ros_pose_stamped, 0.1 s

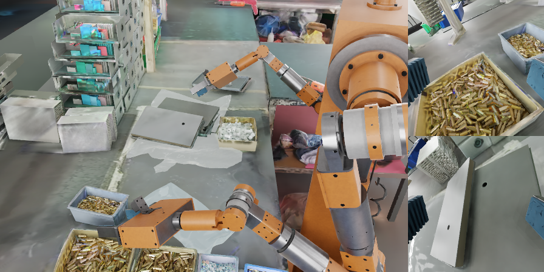R 547 -307 132, 76 40 -52, 9 -85 -53, 88. L 464 394 144, 93 1 -36, -11 -94 -32, 88. Camera 75 867 760, 30 -78 -55, -94 -35 0
right_pose: {position: {x: 0.5475, y: -0.3070, z: 0.1318}, orientation: {x: -0.868, y: 0.077, z: -0.412, w: 0.267}}
right_gripper: {position: 0.0880}
left_pose: {position: {x: 0.4643, y: 0.3944, z: 0.1441}, orientation: {x: -0.813, y: 0.140, z: -0.556, w: 0.103}}
left_gripper: {position: 0.0880}

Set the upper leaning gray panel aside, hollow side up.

right_pose: {position: {x: 0.5865, y: -0.2828, z: 0.1285}, orientation: {x: -0.855, y: 0.125, z: -0.369, w: 0.343}}
left_pose: {position: {x: 0.4646, y: 0.3933, z: 0.1421}, orientation: {x: -0.813, y: 0.140, z: -0.556, w: 0.103}}
